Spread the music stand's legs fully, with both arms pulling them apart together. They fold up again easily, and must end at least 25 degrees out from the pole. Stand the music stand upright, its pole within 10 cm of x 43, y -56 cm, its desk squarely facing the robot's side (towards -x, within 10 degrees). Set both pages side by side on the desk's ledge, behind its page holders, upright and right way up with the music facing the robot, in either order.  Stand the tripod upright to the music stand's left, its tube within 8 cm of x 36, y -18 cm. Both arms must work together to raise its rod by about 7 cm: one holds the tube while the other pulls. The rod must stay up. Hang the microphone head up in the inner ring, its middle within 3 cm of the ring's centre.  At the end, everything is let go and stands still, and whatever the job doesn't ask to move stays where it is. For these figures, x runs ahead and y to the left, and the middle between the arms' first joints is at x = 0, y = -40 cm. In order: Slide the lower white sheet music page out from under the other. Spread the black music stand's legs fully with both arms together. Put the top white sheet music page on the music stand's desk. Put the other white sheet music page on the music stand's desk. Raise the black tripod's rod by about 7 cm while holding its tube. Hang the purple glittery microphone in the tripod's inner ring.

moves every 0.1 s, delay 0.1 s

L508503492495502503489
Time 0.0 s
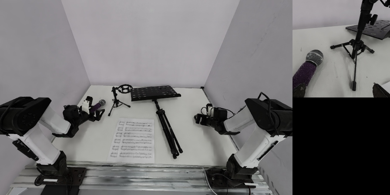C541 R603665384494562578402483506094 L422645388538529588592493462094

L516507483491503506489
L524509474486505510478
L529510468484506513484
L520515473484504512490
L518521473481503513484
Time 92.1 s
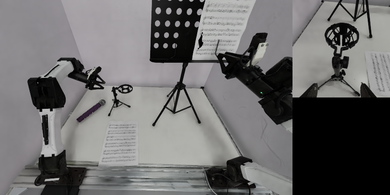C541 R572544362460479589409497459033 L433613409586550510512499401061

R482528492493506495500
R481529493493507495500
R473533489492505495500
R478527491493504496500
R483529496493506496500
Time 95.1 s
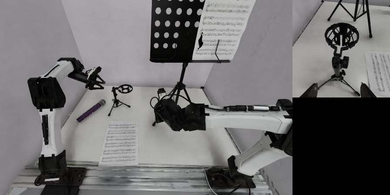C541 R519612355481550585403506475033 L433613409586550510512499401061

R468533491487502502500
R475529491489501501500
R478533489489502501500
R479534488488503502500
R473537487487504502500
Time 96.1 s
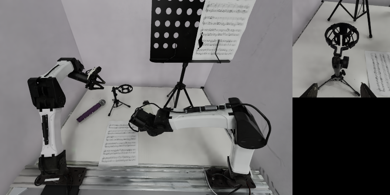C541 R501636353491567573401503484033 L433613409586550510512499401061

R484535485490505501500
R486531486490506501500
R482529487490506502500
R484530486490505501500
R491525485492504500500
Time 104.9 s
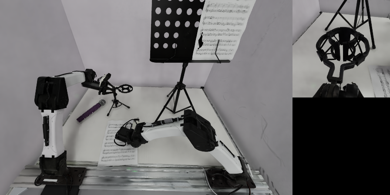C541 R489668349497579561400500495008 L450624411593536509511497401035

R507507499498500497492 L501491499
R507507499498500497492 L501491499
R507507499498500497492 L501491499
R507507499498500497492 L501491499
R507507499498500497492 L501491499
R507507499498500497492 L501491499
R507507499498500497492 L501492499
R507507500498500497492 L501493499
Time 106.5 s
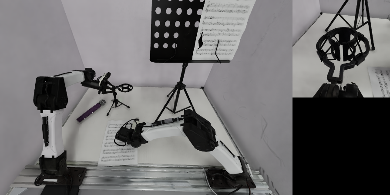C541 R489668349496579562400499494008 L450622411593536509511497401035

R508456491504488498492 L500481501
R503454492505490500492 L500481501
R496441493506488504492 L501478501
R493435493508488505492 L501479500
R495443492507489504492 L500482500
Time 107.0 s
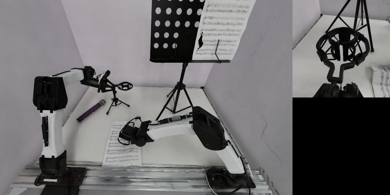C541 R494660348494578562401505484008 L450619411593536509511496401035

R492438491509488506492 L500482501
R494437490510487505492 L500484500
R495445491509489505492 L501486500
R495437493512488506492 L501489500
R497434496515487507492 L501491501
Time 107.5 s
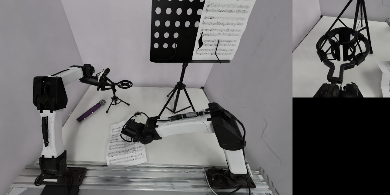C541 R494647345485575564404505471008 L450615411593536509511496401035

R499441497515488506492 L500491501
R499434498518487507492 L500491501
R499430500520486508492 L500491502
R500437499519488508492 L501492501
R500432500520487509492 L501492502
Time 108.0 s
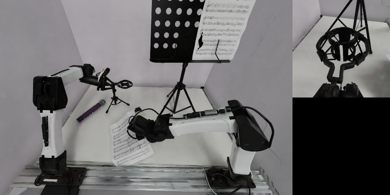C541 R497634344473567569411510456008 L450615410593536509511495401035

R499428500522486509492 L501492502
R500436499520488508492 L500492502
R501431499521488509492 L500492502
R501428499521487510492 L501493502
R502436499519489509492 L501493501
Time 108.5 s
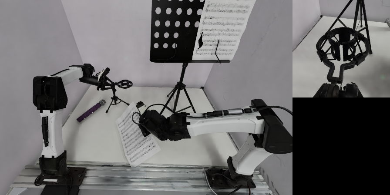C541 R499620345460554574419517444008 L450615410593536509511495401035

R503431499519488509492 L501493501
R503429499520486510492 L500493502
R503437497517487509492 L500493502
R505434498517488511492 L500493502
R505430499518488512492 L501493501
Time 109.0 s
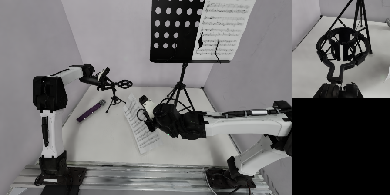C541 R501604344448539576427526436008 L450615410593536509511495401035

R506433498517488512492 L501493501
R508429498518489513492 L501494501
R508426498518489514492 L500495501
R509425497518489514492 L500495501
R507437496514491513492 L500495501
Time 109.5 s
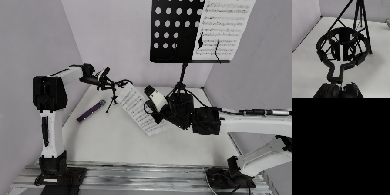C541 R504588346437524574433533433008 L450614411593536509511496401035

R508437495514491513492 L501495501
R509434495515491514492 L501495501
R511426496517490515492 L501496501
R511430495515492516492 L500497501
R511425493515491517492 L500498501
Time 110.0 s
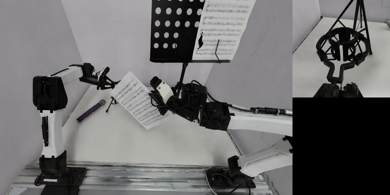C541 R507576348430512571437538432008 L450614411593535509511496401035

R511420492516490517492 L500498501
R510427492514492516492 L500498501
R514419491516492518492 L500498501
R512430488514493516492 L501498501
R514424492513493517492
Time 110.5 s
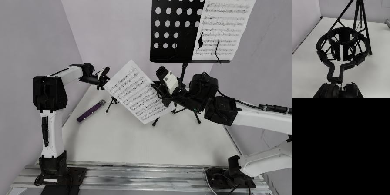C541 R508566349426502567440541432008 L450613411593535509511496401035

R516417494513494518492
R515425493512495517492
R516426492512495516492
R512443490510495513492
R514435493509496514492
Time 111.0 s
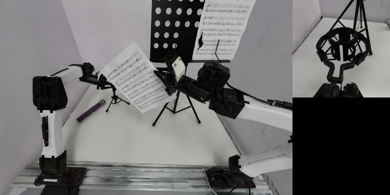C541 R511552351424491564438541433008 L450613411593535509511497401035

R516429496509497515492
R516423499508498516492 L500502500
R513438497507498513492 L499502500
R512443497505497512492 L499502500
R512445497505497511492 L500502500
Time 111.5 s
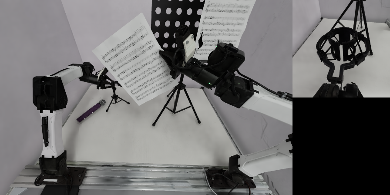C541 R514535354426479564434539436008 L450613411593535509510498401035

R514437500505497513492 L500502500
R514444497505497512492 L500502500
R514444495504497512492 L500502500
R514444495504497512492 L500502500
R515437498505497513492 L500502500
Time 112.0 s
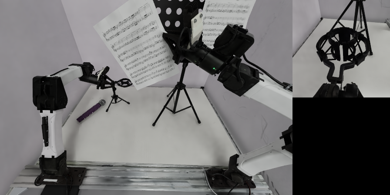C541 R516521358428472564431535437008 L450612411593535509510498401035

R515447496504497511492 L500502500
R515448496504497512492 L500502500
R514448496504497512492 L500503500
R514445498504497513492 L500502500
R513454504502498514492 L500502500
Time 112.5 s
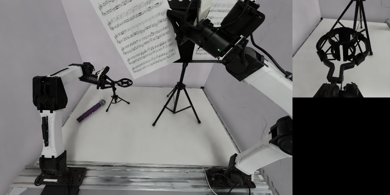C541 R518505363432463563427530439008 L450612411593535509510498401035

R512464509499499516492 L500503500
R509475504499498513492 L500502500
R507482504498498513492 L500502500
R509484502499499513492 L500502500
R511482501500500515492 L500502500
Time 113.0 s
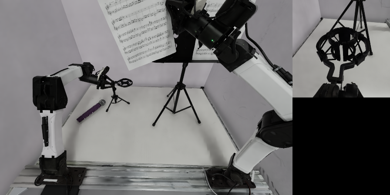C541 R517504370435462565425522438008 L450612411593535509510498401035

R512481501501500515492 L500502500
R511482499501500514492 L500502500
R510484499501500512492 L500502500
R510485499501501512492 L500502500
R510485499501501511492 L500502500
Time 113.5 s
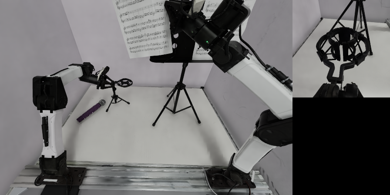C541 R517504373438459567423514438008 L450612411593535509510498401035

R509486500501501511492 L500502500
R509486500501501511492 L500502500
R510484497502501510492 L500502500
R510483495503500509492 L500502500
R511482492503500508492 L500502500
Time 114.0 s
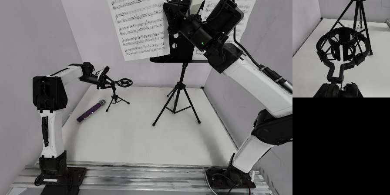C541 R517505376440459569422510438008 L450612411593535509510498401035

R511481491504500508492 L500502500
R510482491504500508492 L500502500
R510482491504500507492 L500502500
R510483491503500507492 L500502500
R510483491503500507492 L500502500
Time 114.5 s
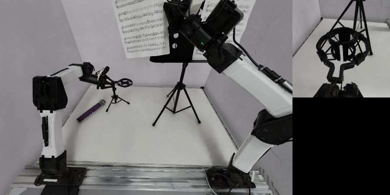C541 R517505376441458569422509438008 L450612411593535509510498401035

R510483491503500507492 L500502500
R510483491503500507492 L500502500
R510483491503500507492 L500502500
R510483491503500507492 L500502500
R509484491503500506492 L500502500
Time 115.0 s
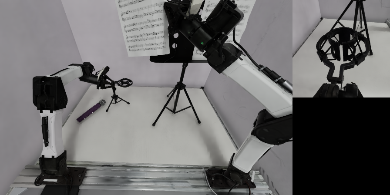C541 R517504376442457569421508439008 L450612411593535509510498401035

R508486491503500505492
R506489492503499503492 L500502500
R506490493502499502492
R505492493 L500502500
R504493493
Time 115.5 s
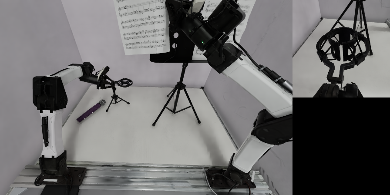C541 R518503376443454569421506439008 L450612411593535509510498401035

R504493493
R504493493
R504493493 L500502501
R504493493
R504493493
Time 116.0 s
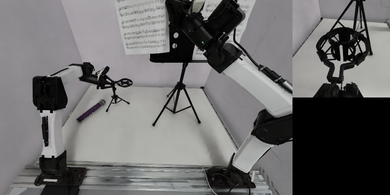C541 R518503376443454569421506439008 L450612411593535509510498401035

R504493493
R504493494
R504493494
R504493494
R504493494
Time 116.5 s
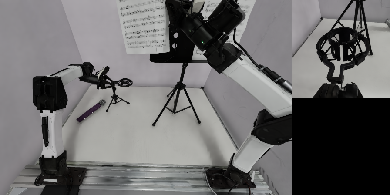C541 R518503376443454569421506439008 L450612411593535509510498401035

R504493494
R504493494
R504494495
R504495496
R502497498
hold
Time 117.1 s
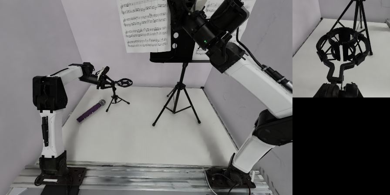C541 R520501374444453568421506439008 L450612411593535509510498401035

hold
hold
hold
hold
hold
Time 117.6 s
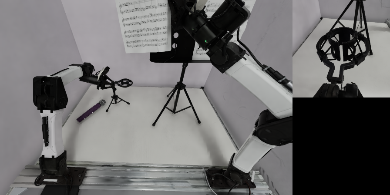C541 R520501374444453568421506439008 L450613411593535509510497401035

hold
hold
R499502502
R498503502
R498503502
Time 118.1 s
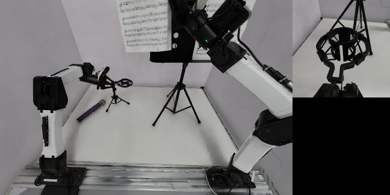C541 R520500374444453568421506439008 L450613411593535509510497401035

R497503501
R498505507500500500492
R498507513501501501492
R498510521501501503492
R496514528502501504492
R492520535501501504492
R487527539501501502492
R487528538500500502492
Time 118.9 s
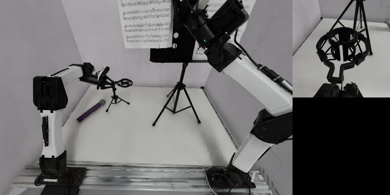C541 R523500380449447568419503442008 L450613411593535509510497401035

R490526535500500502492
R498521527
R503517521500500502492
R508516516
R510514511499500500492
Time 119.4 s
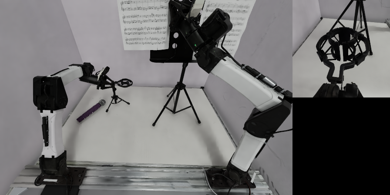C541 R524504389452445568417502444008 L450613411593535509510497401035

R514512508499501500492
R518506502
R523500497
R524498496502501501492
R523500497
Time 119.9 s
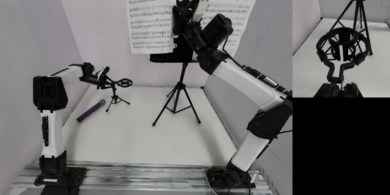C541 R531507392454446570416501446008 L450613411593535509510497401035

R521503500500501500492
R519507502
R519507503499501500492
R522508503498502500492
R524509503498503500492
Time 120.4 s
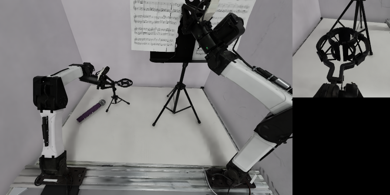C541 R539506391455446571415501447008 L450613411593535509510498401035

R524510502496503500492
R524511500495503501492
R516511501496502501492
R514514502495503500492
R512517505494503500492
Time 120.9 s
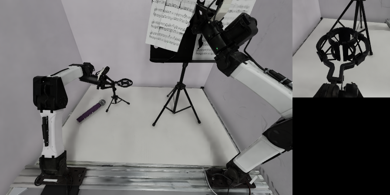C541 R548506389459445573413499451008 L450613411593535509510498401035

R513519507493504500492
R512519507493504500492
R510519507493504500492
R509520507493504500492
R508520508493504500492
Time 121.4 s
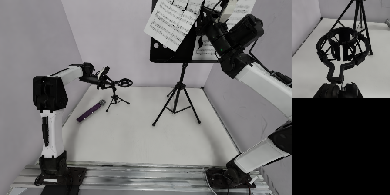C541 R551507388461447575412497453008 L450613411593535509510498401035

R507522509493505500492
R507522509493505501492
R505521509493504500492
R503517509494503500492
R502515508495503500492
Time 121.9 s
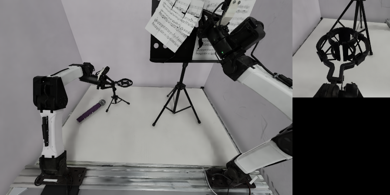C541 R553510388463449578411495455008 L450613411593535509510498401035

R501514508495502500492
R501514508496502500492
R501514508496502500492
R500514507496502499492
R500514507496502499492
R500514507496502499492
R500514507496502499492
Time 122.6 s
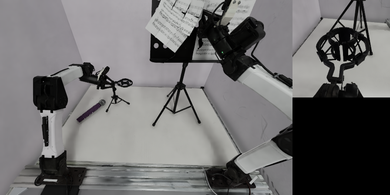C541 R553510388464450579411495456008 L450613411593535509510498401035

R500514507496502499492
R500512507496501499492
R500508505
R500505503
R500503502
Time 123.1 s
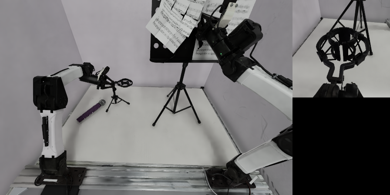C541 R553513390465452581410494457008 L450613411593535509510498401035

R500503502
R500503502
R500503502
R500503502
R500503502
R500502502
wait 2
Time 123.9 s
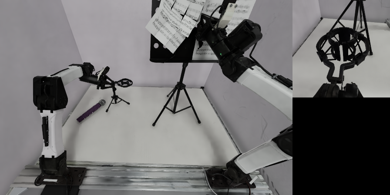C541 R553514390465453581410494457008 L450613411593535509510498401035

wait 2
R497494494500500498492
R494488487500499495492
R489478478501498491492
R488465468503497489492
R484459460504496487492
R483462460503496485492
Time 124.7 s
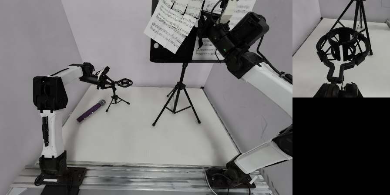C541 R551507385461457581410499456008 L450613411593535509510498401035

R481468463501496483492
R480473467500496482492
R472486478499496484492
R465500489497496485492
R455515502497496489492
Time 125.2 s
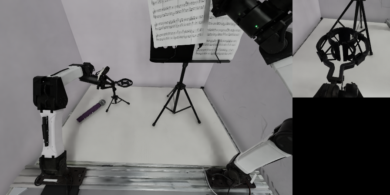C541 R546491369451458576414513451008 L450613411593535509510498401035

R452519509498496494492
R452519511500496500492
R456515511502496505492
R467506508504498506492
R474500506505498508492
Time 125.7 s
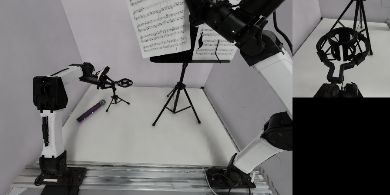C541 R529501372443465574418515445008 L450613411593535509510498401035

R479494503506498509492
R480494501506498509492
R479496501504497508492
R481499502503497506492
R484499502503498505492
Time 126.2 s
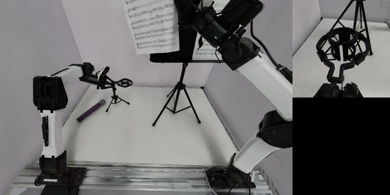C541 R524501373444459572418512444008 L450613411593535509510498401035

R485499501503498505492
R484499501502498505492
R483501501502497505492
R482502502502497504492
R485501501502498504492
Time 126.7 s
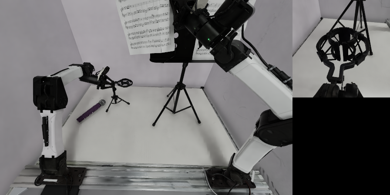C541 R521501374445456571418510443008 L450613411593535509510498401035

R488500500502498503492
R490499499501498503492
R492499500501499502492
R492500500
R492500500
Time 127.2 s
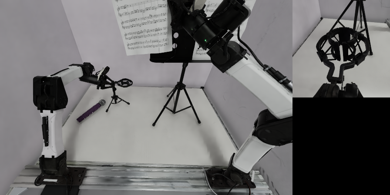C541 R520501374445455571419509443008 L450613411593535509510498401035

R492500499
R492500499
R491500499
R491500499
R491500499501498502492
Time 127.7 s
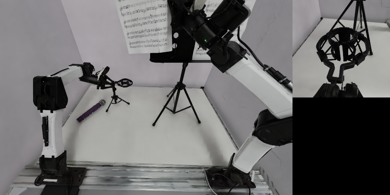C541 R520501374445455571418509443008 L450613411593535509510498401035

R491500499502498502492
R491500499
R491500499
R492500499
R492500499
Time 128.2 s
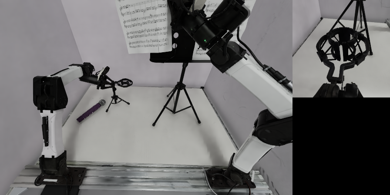C541 R520501374446455571418509443008 L450613411593535509510498401035

R491500499
R492500499
R492500499
R492500499
R491500499
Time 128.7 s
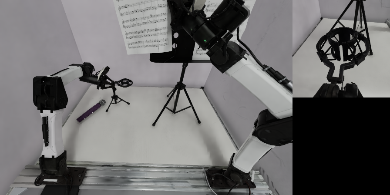C541 R520501374446455571418509443008 L450613411593535509510498401035

R492500499
R492500499
R492500499
R492500499
R492500499
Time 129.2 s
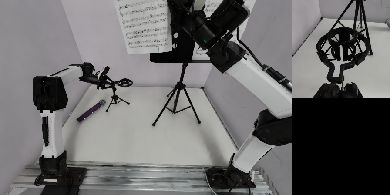C541 R520501374446454571418509443008 L450613411593535509510498401035

R492500500
R492502500
R495502500
R499499499
R500498498
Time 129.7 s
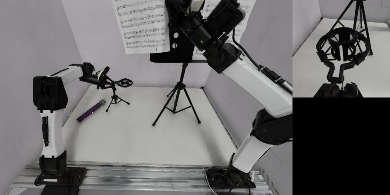C541 R518502375446454570419509442008 L450613411593535509510498401035

R500498499
R500498498
R500499499
hold
R500499499
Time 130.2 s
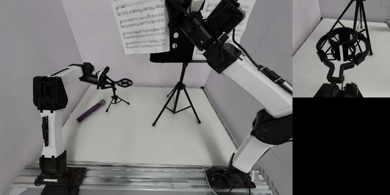C541 R518501375446453570419508442008 L450613411593535509510498401035

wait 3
R501500504
R502501510501499502492
R504503518502498503492
R504505524502497504492
R506506528502497504492
R505506527503496504492
